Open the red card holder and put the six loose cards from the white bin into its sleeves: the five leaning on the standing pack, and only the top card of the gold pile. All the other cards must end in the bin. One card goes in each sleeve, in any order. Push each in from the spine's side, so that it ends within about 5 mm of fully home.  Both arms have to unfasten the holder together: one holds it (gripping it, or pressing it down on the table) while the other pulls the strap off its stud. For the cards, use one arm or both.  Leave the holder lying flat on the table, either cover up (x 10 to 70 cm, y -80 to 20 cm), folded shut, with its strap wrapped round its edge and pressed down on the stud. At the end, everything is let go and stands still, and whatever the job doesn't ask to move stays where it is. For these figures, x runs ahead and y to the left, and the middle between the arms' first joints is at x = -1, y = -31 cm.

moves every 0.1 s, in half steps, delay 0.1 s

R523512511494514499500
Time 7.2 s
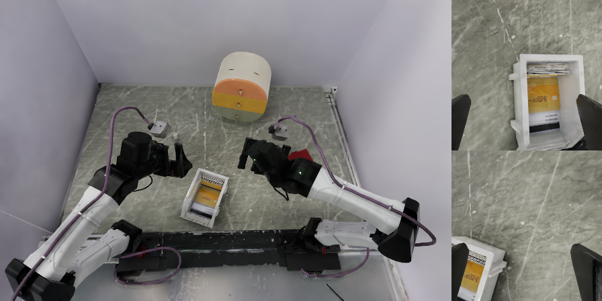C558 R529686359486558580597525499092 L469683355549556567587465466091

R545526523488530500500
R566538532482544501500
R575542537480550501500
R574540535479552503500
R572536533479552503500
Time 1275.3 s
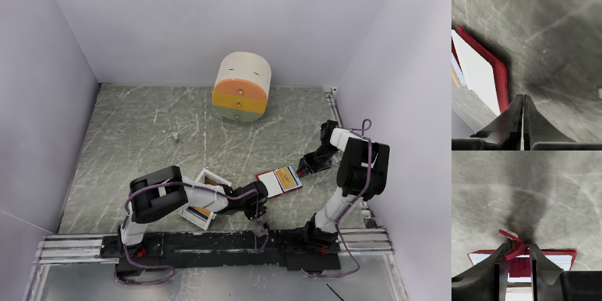C558 R582733367490599496536500407020 L541733344559577524428563472000

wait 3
R500492500498500502500
R500486500497500506500
R500480500495500509500
R500474500494500513500
R499476504497498510500
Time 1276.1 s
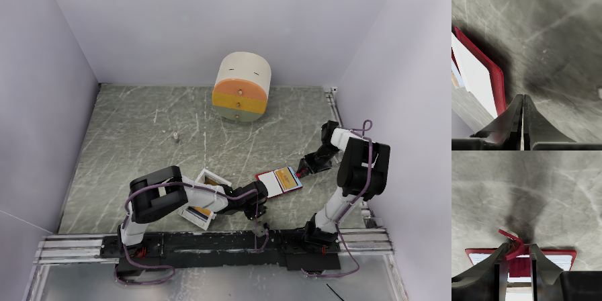C558 R582732367487599495536500407020 L541733344559577524428563472000

R498482502497498508500
R496486499
R498488500
R499490504
R501490504
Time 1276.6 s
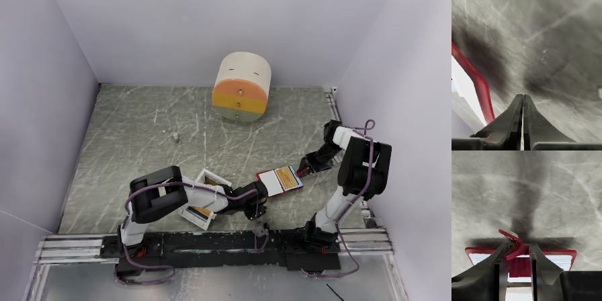C558 R582730366484599494536500407020 L541733344559577524428563472000

R501492504
R500496500
hold
hold
hold
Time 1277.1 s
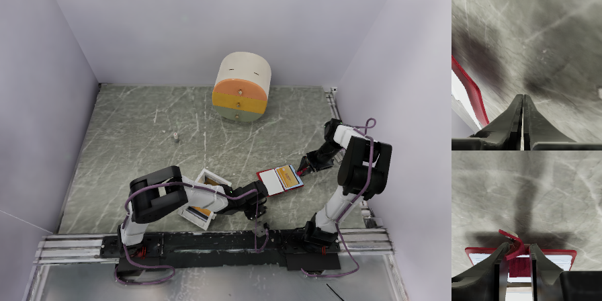C558 R582729367484598493536500407020 L541733344559577524428563472000

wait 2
L509500505
L519498509
L525498512
L519504511
L509514509497500506500
L505518507497500508500
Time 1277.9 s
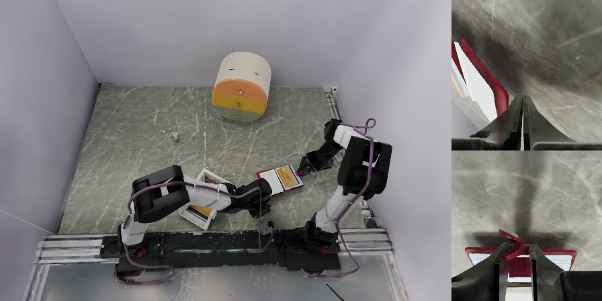C558 R582729367484598493536500407020 L545730345561575525430566472000

L509516509497500508500
L511514508499500508500
L509516509499500508500
L503516507499500506500
L501512506
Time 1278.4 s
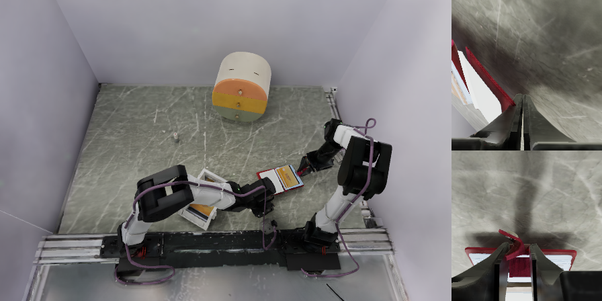C558 R582730367484598493536500407020 L547731345560576524429565472000

L499508504
L499508506
L499508504
L499508504
L499508504
L499506504
L497504504
L497502504
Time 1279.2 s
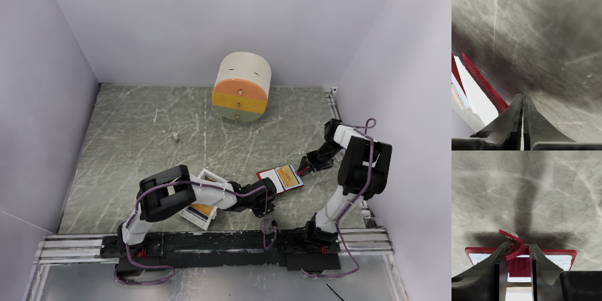C558 R582729367484598494537500407020 L548732346559577524428564472000

L497502504
L497502504
L497502504
L498502502
L498500502
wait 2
R500500500500500498500 L503492505
R500502500501500496500 L507486507
R500506500503500490500 L513474510500500502500
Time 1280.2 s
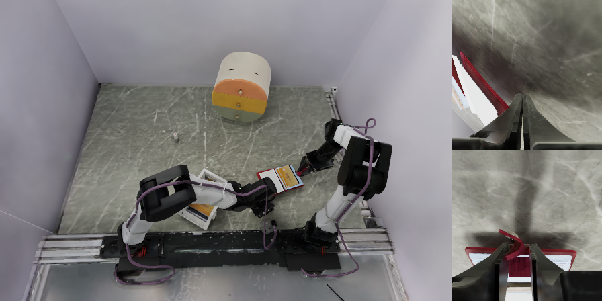C558 R582730367484598494537500407020 L548732346559578524428563472000

R502512500506500485500 L517464510499500504500
R502518498507500481500 L521456509497500506500
R502518498507500477500 L521454507497500508500
R505508505509502481500 L519464507494500511500
R512500512510504483500 L517474507494502515500
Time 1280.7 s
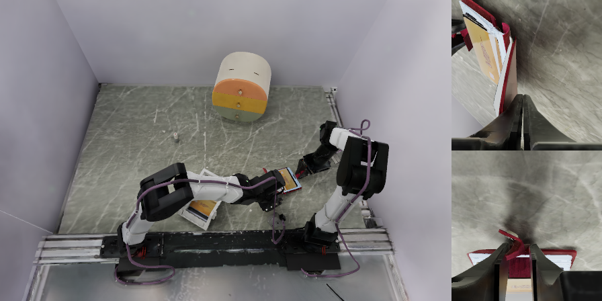C558 R581733366489599493538498407020 L554722349558578524428563472000

R515498510510504487500 L521486509494500513500
R515498508508502489500 L525490510494500511500
R513498506508502489500 L529498510497502510500
R513498506508502489500 L533500511497502508500
R513498506507502491500 L536508513497502504500
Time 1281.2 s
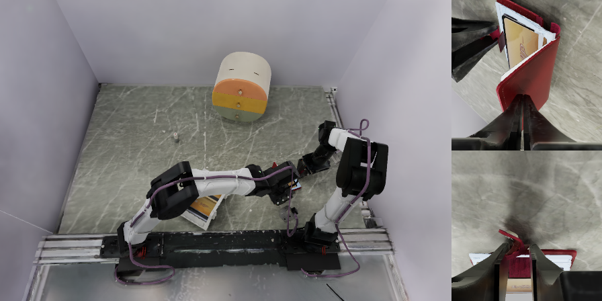C558 R581733366491600495536499407020 L562717352556580523426560471000

R509498505505500493500 L538512514500500500500
R505498505 L538520514501500496500
R504500503 L535524511
L525518508501500496500
L525512508503500492500
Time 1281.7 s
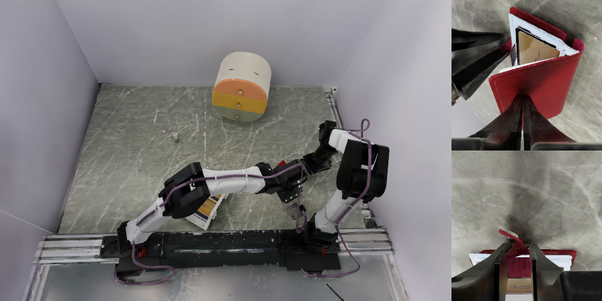C558 R582733366494600497536499407020 L569721355556580523425560471000

L523506507503500490500
L527502510504500488500
L523502507503500490500
L521504507503500490500
L521502507504500488500
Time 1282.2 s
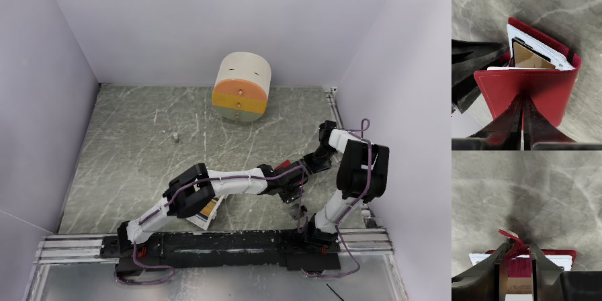C558 R583733366495600497536499407020 L570724356557579523426561472000

L523504507504500488500
L521506507504500488500
L516508504503500492500
L512504504503500492500
L508500503503500494500
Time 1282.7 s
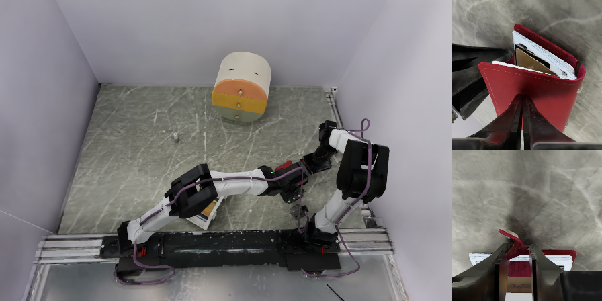C558 R583733367495600497536499407020 L573725357559577524428564472000

L506500501
L504502501
hold
L502504500
L498506500
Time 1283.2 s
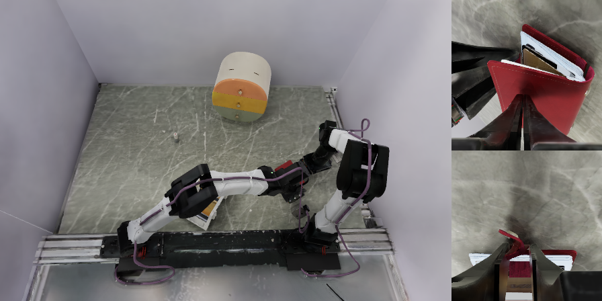C558 R583733367495600497536499407020 L574724357562575525430566473000

L496508497
L496506497
hold
hold
hold
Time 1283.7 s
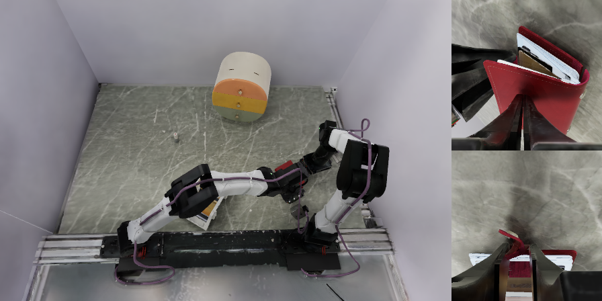C558 R583733367495600497536499407020 L574725357561575525430566473000

hold
L499506504
L497512508
L497518510
L494522511
L497520510
L497522510
L497522506
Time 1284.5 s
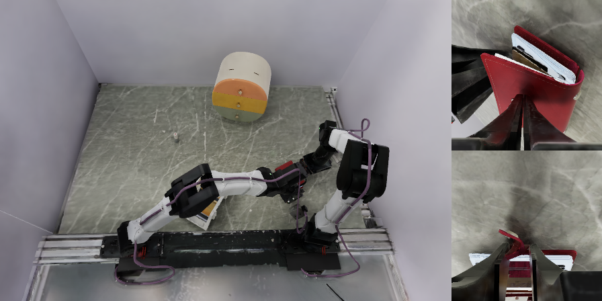C558 R583733367495600498536500407020 L573727358561575525430566473000

L495524503
L495526503
L495522503
L495518503
L495516503
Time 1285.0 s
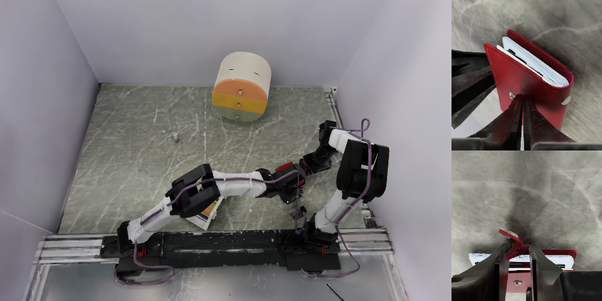C558 R583733367495600498536500407020 L573729358562574526430567474000

L495512503
L497512504
L495512503
L497512504
L495512503
L496510501
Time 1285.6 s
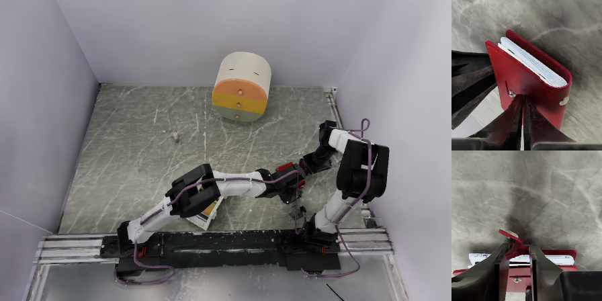C558 R583733367495600498536500407020 L573729358562574526431567474000

L496512501
L496512499
L496510499
L496510499
L496510499
L496510499501500496500
L496510499503500490500
L494510499506500485500
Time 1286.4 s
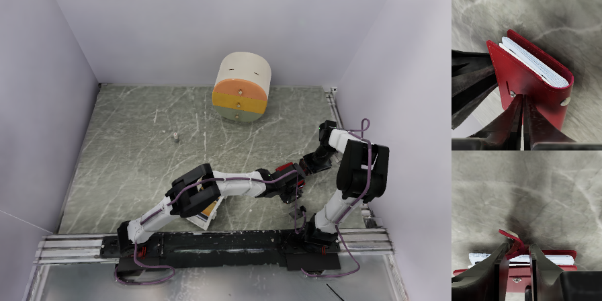C558 R583733367495600498536500407020 L574729359564572526433569475000

L492510497507500483500
L492508497507500483500
L492508497504500484500
L492508497501500490500
L490510497
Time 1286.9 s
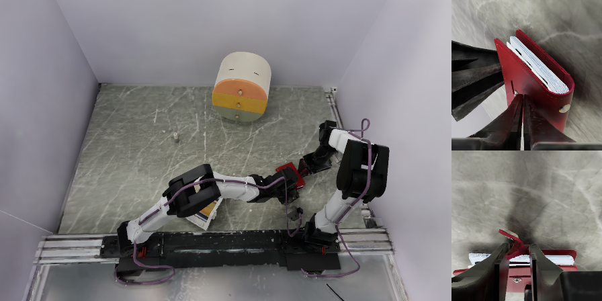C558 R583733367495600498536500407020 L574729359573561530443579479000

L491510495
L489510494495500505500
L489510494495500505500
L489510494495500505500
L489510494495500505500
L489510494495500505500
L489510494495500505500
L489510494495500505500
L489510494495500505500
L489510494495500505500
L489510494495500505500
R498496500500500498508 L489510494495500507500
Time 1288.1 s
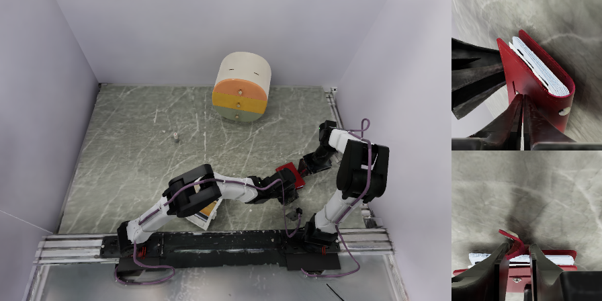C558 R583733367495600498536500407020 L575729359574560530444580480000

R498490500 L489510494495500507500
R496486499503500496500 L489510494495500505500
R494482499503500494500 L489510494495500505500
R490480499503500492500 L489510494495500507500
R489482494503502492500 L489512492495500507500
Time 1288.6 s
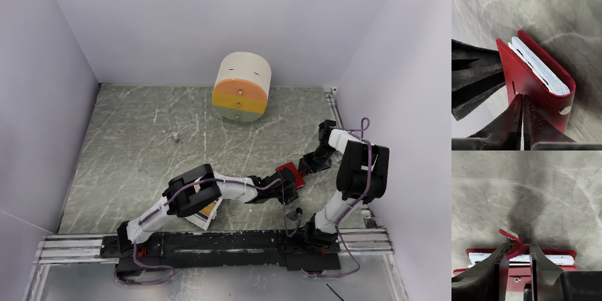C558 R583732367498600500537500407020 L575728359575559530445581480000

R489486492 L487512492495500507500
R489490492 L487514492495500509500
R489490492 L487514490495500509500
R489492492 L487514490495500509500
R489492492 L487516490495500509500
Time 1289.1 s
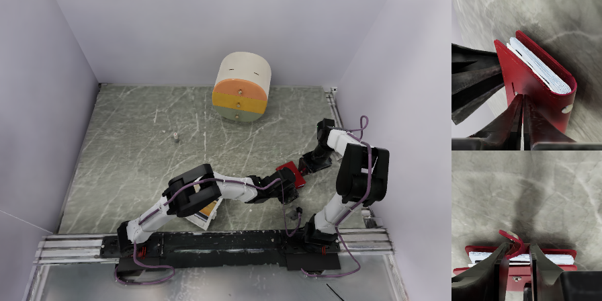C558 R583731367502600501537500407020 L575728360575559530445581480000

R489492492 L487516490495500509500
R489492492 L489514492495500507500
R489494492 L489512492495500507500
R489496492 L489512492495500507500
R491498493 L489516492495500507500
R491498493495500505500 L489516492495500507500
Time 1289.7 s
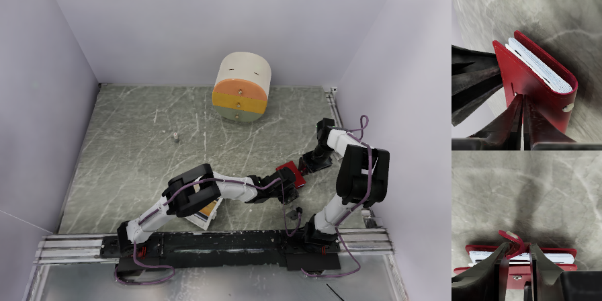C558 R583730367502600502536501407020 L575728359575559530445581480000

R491500493 L489516492495500507500
R491500493 L489516492495500507500
R491500493 L489516492495500507500
R491500493 L489516492495500507500
R491500495 L489516492495500507500
R493500493 L491514493495500507500
R493500495 L491514493495500505500
R493500495 L491514493495500505500
R493502495 L491514493495500505500
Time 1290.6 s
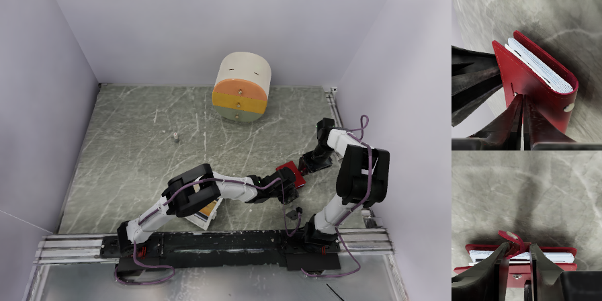C558 R583730367502600501536500407020 L575728359575559530444581480000

R493502495 L491514493495500505500
R495502495 L491516493495500505500
R495504495 L491516493497500506500
R495504495 L491516493497500506500
R494504497 L491516493495500505500
R496504497 L491516493495500505500
R500504498 L491516493495500507500
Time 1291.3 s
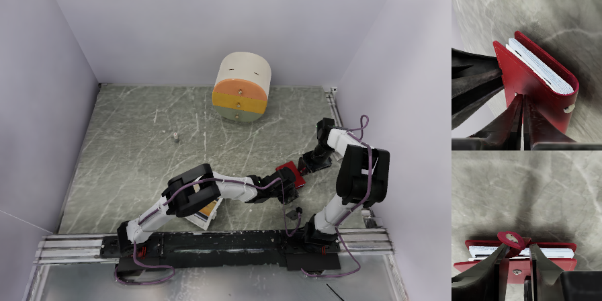C558 R582729367500600500536500407020 L574728359575559530444580480000

R506504501 L493514493497500506500
R506504501 L493512495
R506504501 L493512495
R506504501 L493512495
R506504501 L495512495
R506504501 L495510495
R506504501 L495510495
R506502501 L495512495
R506502501 L495512495
R506502501 L495510495
R506502501 L495510495
R506502501501500496514 L495510495
R506502501 L495510495
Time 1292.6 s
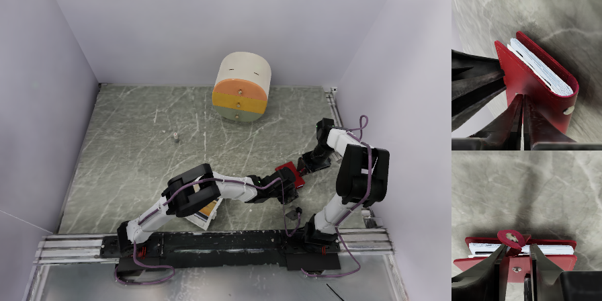C558 R581730367499600499536500407022 L574729359574560530443580479000

R506502501503500496496 L495510495
R508502499501500494488 L499506496
R508502499501500494491 L498504498
R508502499 L498506498
R508502499 L499506496
